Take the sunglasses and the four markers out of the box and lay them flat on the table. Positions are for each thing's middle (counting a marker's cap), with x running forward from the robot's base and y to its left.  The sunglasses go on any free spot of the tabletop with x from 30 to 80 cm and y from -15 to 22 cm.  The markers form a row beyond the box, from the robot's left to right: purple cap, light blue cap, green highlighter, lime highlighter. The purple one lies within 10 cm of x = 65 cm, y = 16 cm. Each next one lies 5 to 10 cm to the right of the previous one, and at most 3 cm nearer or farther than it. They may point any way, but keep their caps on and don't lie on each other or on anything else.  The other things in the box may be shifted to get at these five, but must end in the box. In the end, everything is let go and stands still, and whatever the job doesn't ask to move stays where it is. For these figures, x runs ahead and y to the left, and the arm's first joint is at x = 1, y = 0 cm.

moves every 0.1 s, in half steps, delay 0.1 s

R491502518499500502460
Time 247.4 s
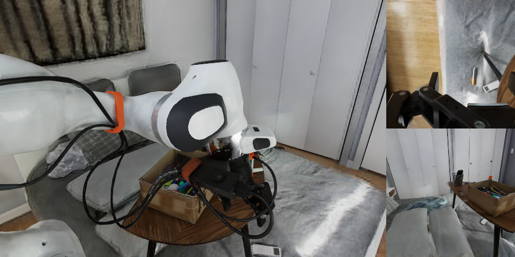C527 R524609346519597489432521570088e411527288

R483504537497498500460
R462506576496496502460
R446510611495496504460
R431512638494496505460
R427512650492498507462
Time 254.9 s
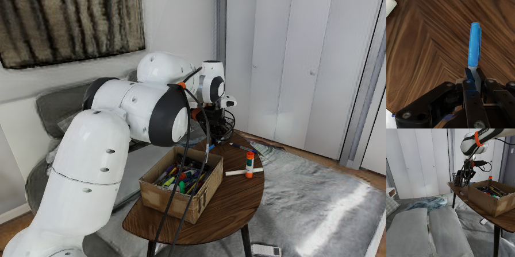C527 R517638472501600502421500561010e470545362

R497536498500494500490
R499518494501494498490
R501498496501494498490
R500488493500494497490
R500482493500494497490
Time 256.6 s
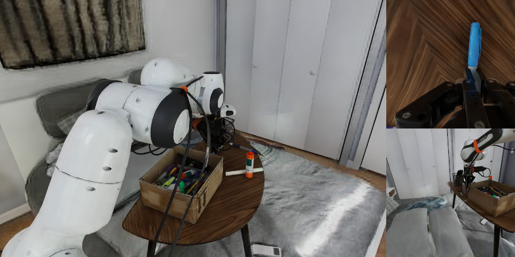C527 R517644472502600502419500559010e470547363

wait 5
R502506501
R502514501
R502518501
R502522501
R500520503500500500514
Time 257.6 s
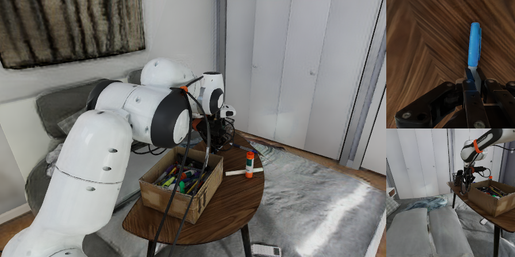C527 R516644471501600502419500559010e470547363

R502518504503500500513
R502486507503500500513
R504456508
R499410502506492499500
R493370492507482500500
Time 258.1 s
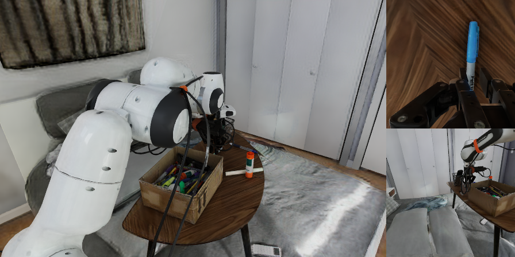C527 R516641471501600503419500558023e469544361

R478352469513468502500
R466348445516456502500
R448386402518452503500
R430428365516452502500
R419472339514454501500
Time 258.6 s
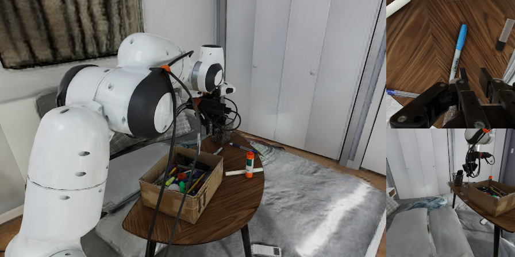C527 R510615463496599512407492535023e460533348

R414498330515458496500
R414510326516458495500
R414514326518460493500
R419514327518460493500
R423512327519462491500
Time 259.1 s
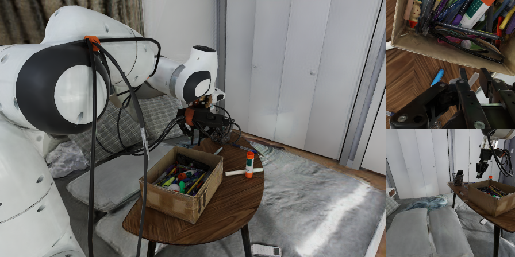C527 R494614435487597518401486507023e441521325

R437530350519466491500
R446548374517470490500
R466570418514482491500
R483582455509490492500
R497572483506496492500
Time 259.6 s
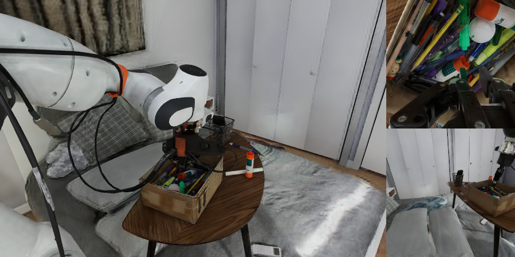C527 R483622412484596524402486489023e426520308

R506558499503498492500
R510534510502498494500
R511516515504498495500
R511506518504500495500
R511504518504500495500
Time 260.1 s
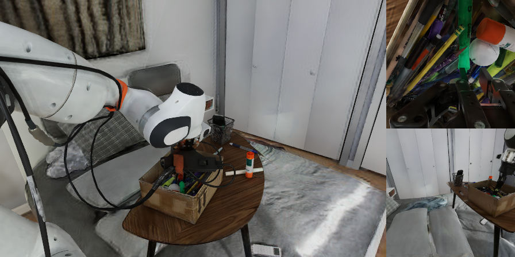C527 R483629410484596523402487488023e426520307

R513504517502500494500
R513504517502500494500
R509504514
R507504510
R505502506
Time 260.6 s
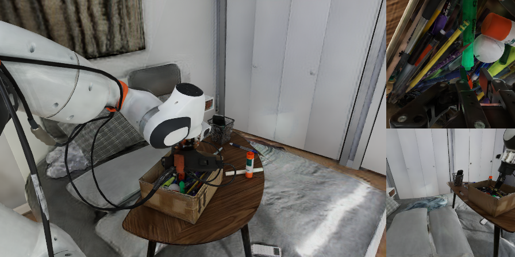C527 R484629412486596525401489488023e427520307

R503500502
R503498502
R502496501
R502496501
hold
hold
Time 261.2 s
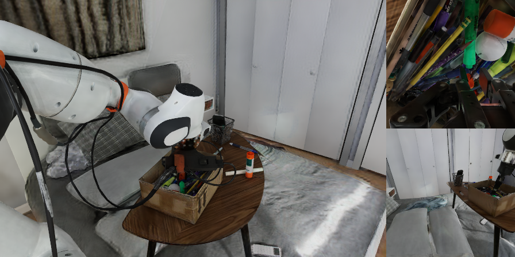C527 R484629413487596525401490488023e427520308

hold
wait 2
R500514500
R499526504
R499530504
R499532504
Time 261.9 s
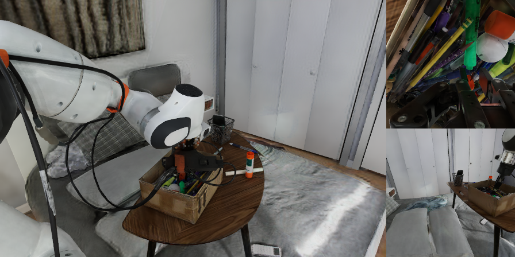C527 R484631413487596524401489487023e428520309

R500528500
R500524497
R498516496
R496510495
R495506496
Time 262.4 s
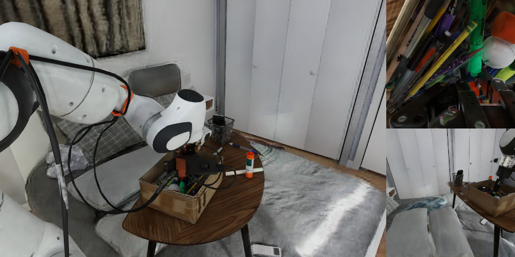C527 R484634413486596523401489488023e430519311

R495506496
R495506496
R495506496
R495506496
R494504495
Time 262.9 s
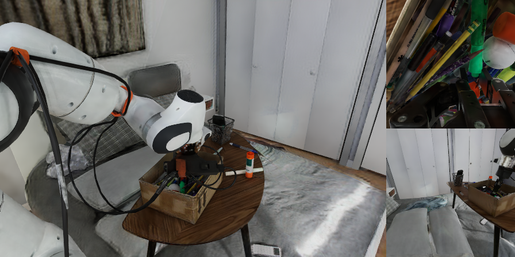C527 R485635413487596524401490488023e430519311

R494504495
R494504495502500501477
R494504495502498501477
R494504495502498501480
R498504496500498500488
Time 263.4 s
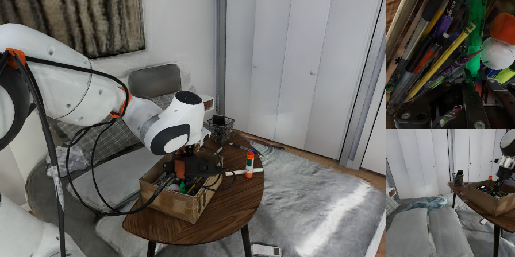C527 R484635413488596525401490489012e429519311

R498504496499498502488
R497504498499498502488
R497502498
R497502498
R497502498
R497502498
R497486508
R495470516
R489452529
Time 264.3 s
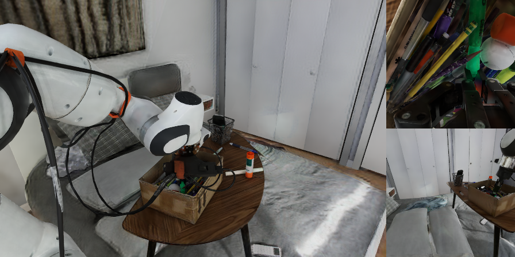C527 R484635413488596525401490489012e429519310

R483434540
R478414551
R473400557
R486378564
R499362569496506499490
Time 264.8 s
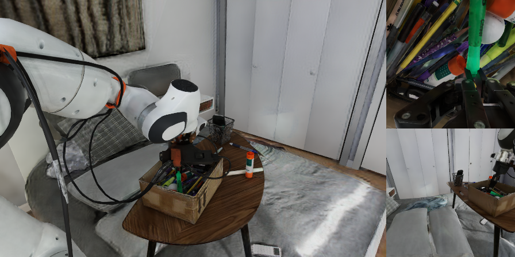C527 R480626420486595526402489486012e429519310

R554384589488524499490
R601412606480542497490
R642454621474554498490
R666486636472560502490
R678504646470562503490
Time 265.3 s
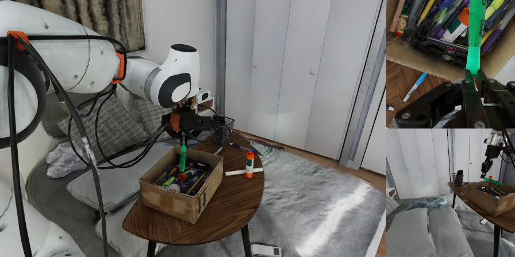C527 R492608436494597522401493507012e437521321

R686508649470564503490
R688506650470566503490
R682500644473564503490
R643498612480550500490
R636510609484548498490
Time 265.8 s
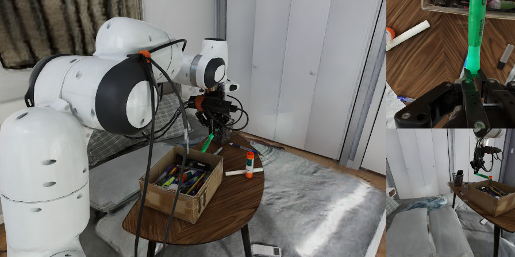C527 R516612456497600508408494538012e460530344

R627522598484546495490
R602522570484540495490
R586562558488528496490
R575594547491520496490
R564616534492516494490
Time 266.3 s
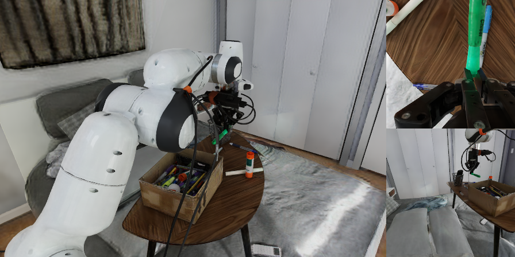C527 R531620471497600503416495554012e474551364

R557624527493514492490
R550608519496512492490
R543590512497510490490
R539558504497510490490
R536536499497510490490
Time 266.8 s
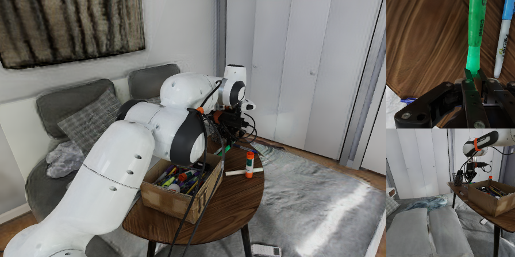C527 R534642476495600502417495555012e478562370

R532514494497510490490
R531502491494510491490
R531498488494510491490
R531498488494510491490
R531498488494510491490
R531498488494510491490
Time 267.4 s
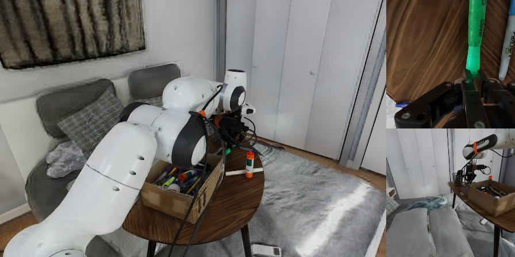C527 R535644476496600502417496556012e479563371

R526496492496508492490
R515496496498506496490
R508498499
hold
hold
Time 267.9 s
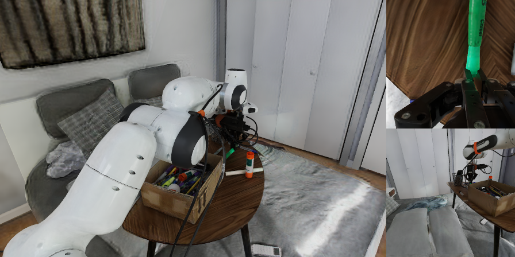C527 R539643475500600501419499559012e479564371

R498504499
hold
hold
hold
hold
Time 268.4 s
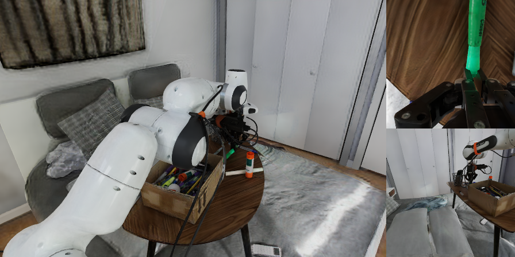C527 R538644475499600500419499559012e479565371

hold
R498506499
R498514499
R498518499
R498520499
R500516500500500500516
R499510502501500498516
R499474502501500498516
R500442500501500498509
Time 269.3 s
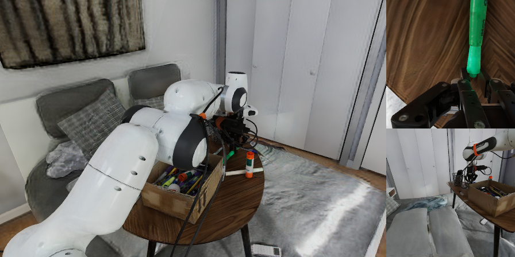C527 R538646475499600499419499559027e479564371

R485400479506500499500
R469368458509502502500
R443354426512502504500
R416354394514504508500
R386384367516504512491
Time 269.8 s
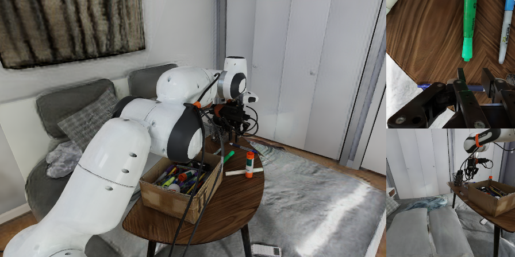C527 R536625472500600505420497560028e474553364

R368416349517504510491
R348466332516504509493
R331520312510502510500
R315570295505502511500
R311600287503502512500
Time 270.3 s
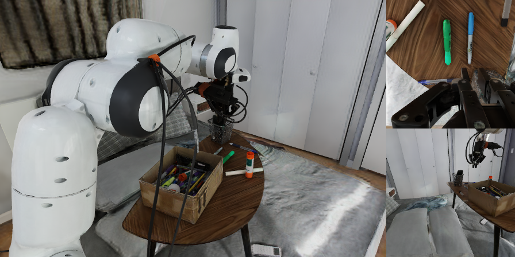C527 R518601458498598521423485561019e457529340

R313606281505502511500
R320602279504504508500
R332592285506504505500
R344572307513506502500
R375568359517504497500
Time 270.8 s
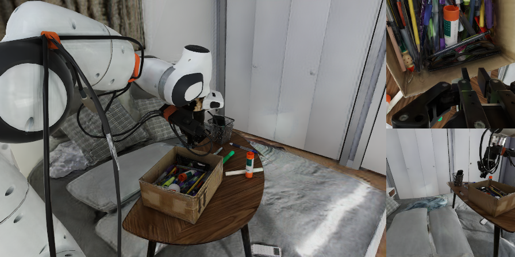C527 R488613428490597523425477562019e434520317

R403578399518504496500
R441592445514502495500
R469602478511502495500
R490588497508500496500
R498572506505500496500
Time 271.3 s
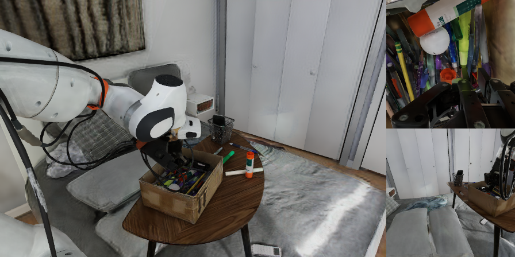C527 R475627418491595528426474563019e424520305

R501548506
R502528504
R500516500505498496500
R500508500505498496500
R498506499507498498500
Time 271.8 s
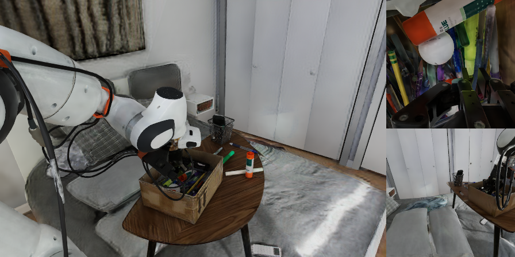C527 R475632419491596528426475563019e426520308

R498506499507500498500
R501506496
R500506493
R502502491
R502498494
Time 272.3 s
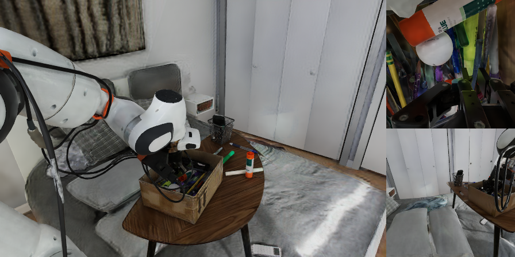C527 R475633419491595530426474562019e426520308

R502496494
R502494497
R502496497
hold
hold
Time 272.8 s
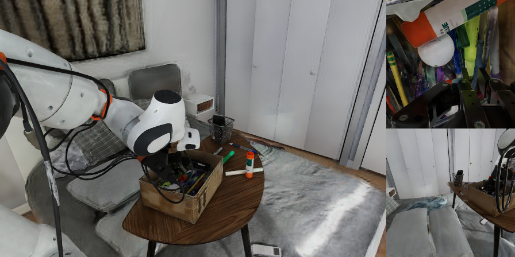C527 R475632419492595531426474562019e425520307

hold
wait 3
R498508506
R500514510
R499520512
R501524513
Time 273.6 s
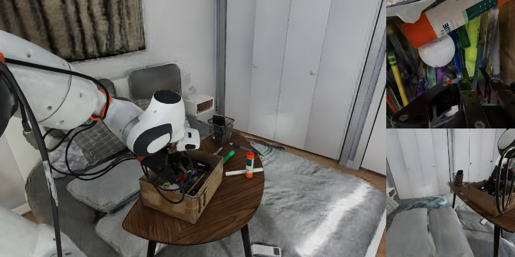C527 R475633419492595530426474562019e425520308

R502526514
R502526514
R503520512
R505514511
R503510510
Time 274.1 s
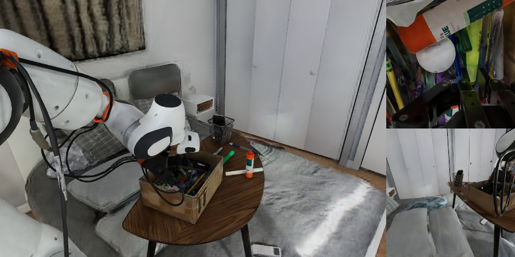C527 R475636419491595530426474562019e427520310

R503506510
R501506508
R500504507
R498502506
R496502505
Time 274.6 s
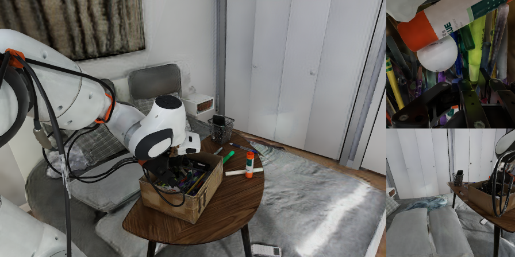C527 R475637420492595530426474562019e428520311

R496502505
R496502505
R498502503
R498502503
hold
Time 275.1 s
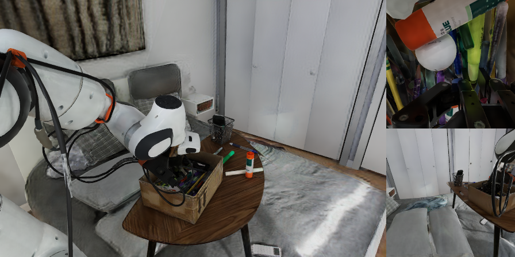C527 R475637420492595531426474562019e428519311

hold
hold
R497502498500500500481
R498502499500500500481
R498502499498500499484
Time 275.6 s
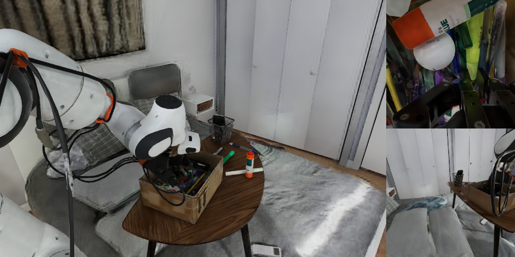C527 R475637421492595531426474562012e428519311

R498502496497500500488
R498502496497500500488
R498502496497500500488
R498502496
R498502496
R498502496
R498502496
R505492504
R511482513
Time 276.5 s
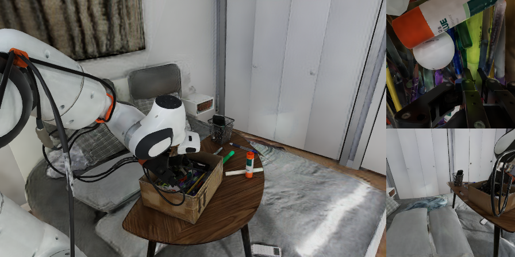C527 R475637421492595531426474562012e429519312

R524468528
R538454540
R547430544
R555412543
R562382541
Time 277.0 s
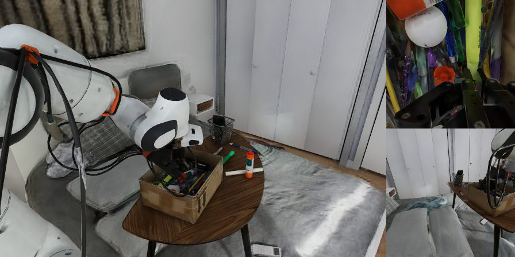C527 R479631427491595531425473560012e431519314

R565358540
R599376548489502495490
R636404555482500491490
R669448564474500491490
R690480575470500493490
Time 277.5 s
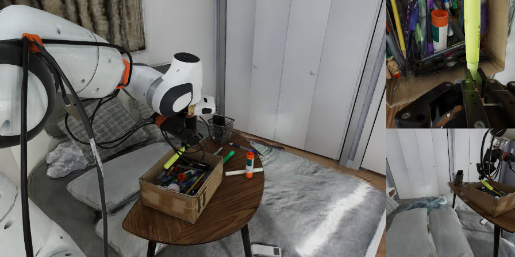C527 R493611437493596528422477559012e438521321

R703496585470500493490
R707500590470500493490
R709496591470502493490
R701488588472502492490
R656482565479504492490
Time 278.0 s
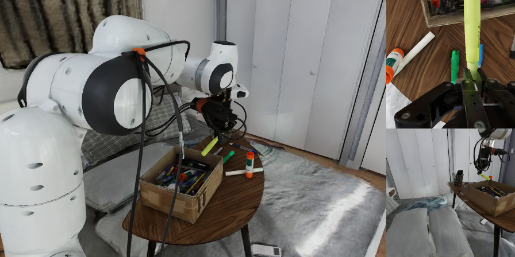C527 R524614451495599510419490557012e461531343

R646494565483506490490
R639506560483506490490
R616546548484506491490
R598582542489506492490
R576606528493508492490
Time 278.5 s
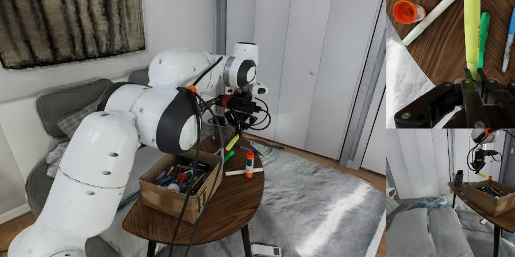C527 R543622463496600503417496556012e477550360

R560608517496508492490
R551582508497508490490
R546558499498506489490
R540526492498506489490
R538506488498508489490
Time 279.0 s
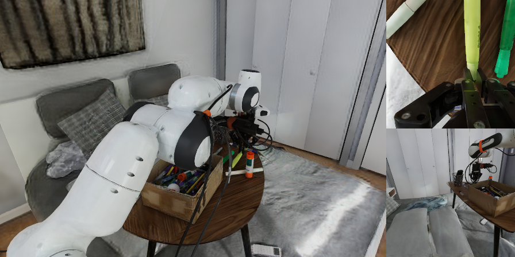C527 R546644467495600501418495556012e482562367

R536486484498508489490
R535478483498508489490
R535476483498508489490
R533476482497508490490
R533476482497508490490
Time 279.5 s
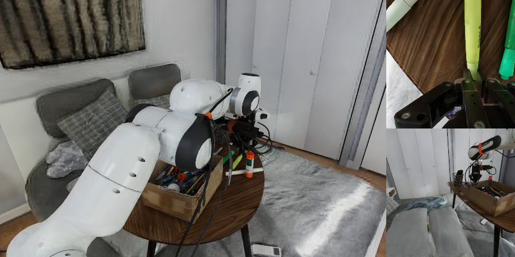C527 R546646468496600502417496556012e483563368

R533476482497508490490
R527478483499506492490
R517480487499504494490
R507484490
R500490493
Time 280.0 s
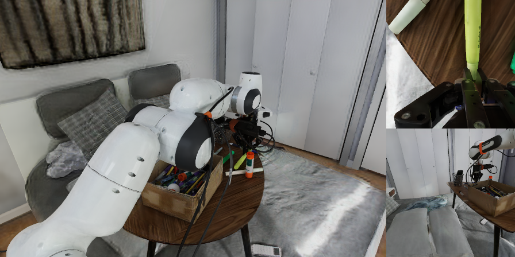C527 R551644466500600501419500558012e483563367

R498496493
R495502494
R495504494
R495504494
R494502495
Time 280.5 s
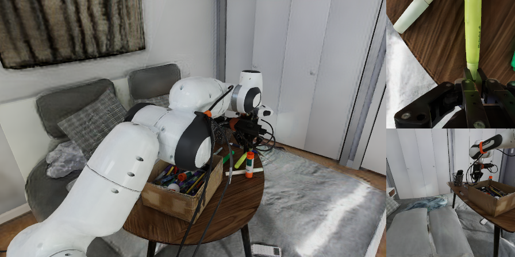C527 R551643466501600501419500559012e482562367

R495500496
R496498499
hold
hold
hold
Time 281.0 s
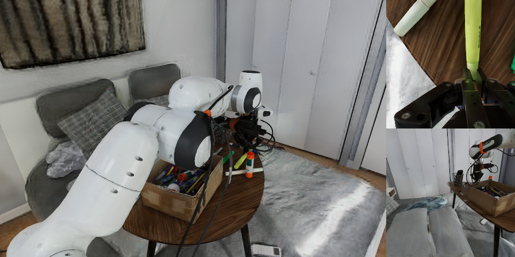C527 R551643465500600500419500559012e482562367

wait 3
R502508501
R502516501
R502520501
R502522504
R504516505503500500516
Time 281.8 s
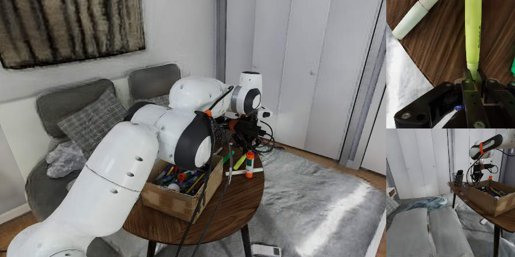C527 R550645464499600499419500559012e482561367

R506512509503500500516
R506478509504500498516
R506446509504500498509
R490404490508498506500
R474370468511498513500
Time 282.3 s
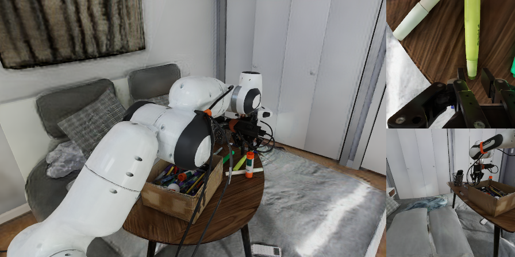C527 R550643464500600500419500559028e482560365

R447356441516496522500
R425358420520494530500
R392388401522492531490
R366420392522490531490
R343458390520490530493
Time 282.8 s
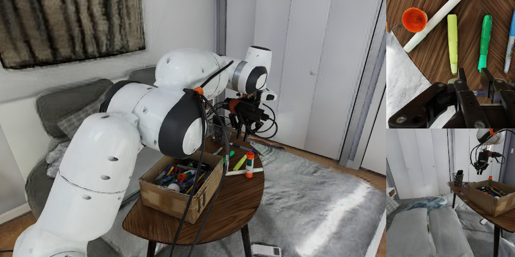C527 R538616454484598511420480556018e475542351

R335484394523492527500
R332500397524494525500
R336504399525496523500
R342500401526496522500
R347494405527498520500
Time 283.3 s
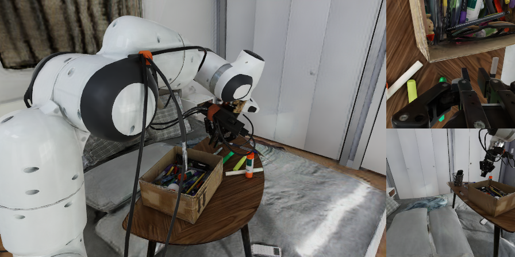C527 R506615436463591519423459549019e456525333

R352494414529498518500
R358496423530500520500
R381520455526500512500
R402542485521502505500
R428554517517502500500
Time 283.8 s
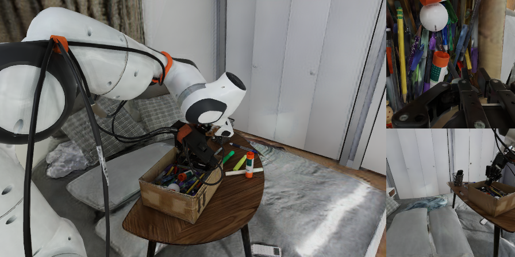C527 R479620421451583527429444543019e438520322

R444560539514502498500
R467546545511500498500
R482530549511500498500
R499510546513500499500
R507496545513502499500
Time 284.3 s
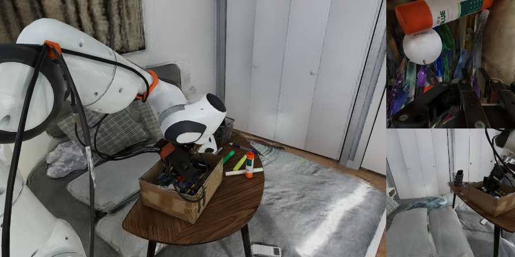C527 R470631422452583527429445543019e435520321

R511488543513502499500
R510484540513500499500
R510482540513500499500
R509482539512500501500
R510484534509500502500
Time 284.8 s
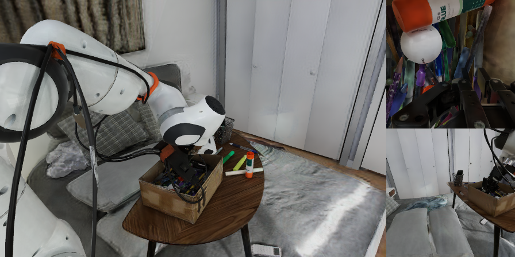C527 R470631423452583529429444542019e436520321

R507488528506500502500
R507492518
R506498509
R503500502
hold
